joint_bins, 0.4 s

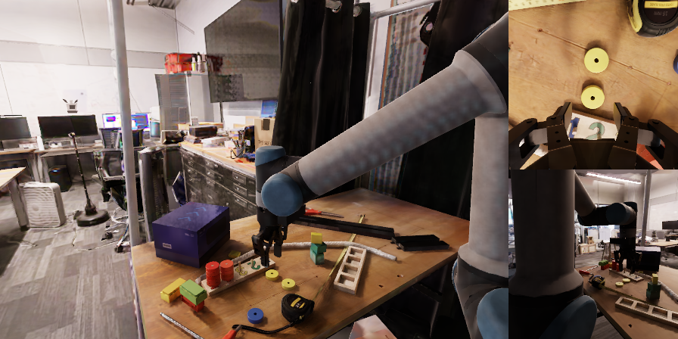R joints -342 -96 -119 -55 90 191, 480 20 65, -1 0 -100, -13 99 0, 50. Camera 48 473 471, 71 -66 -24, -68 -73 -3

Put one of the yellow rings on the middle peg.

129 125 127 131 127 131 150
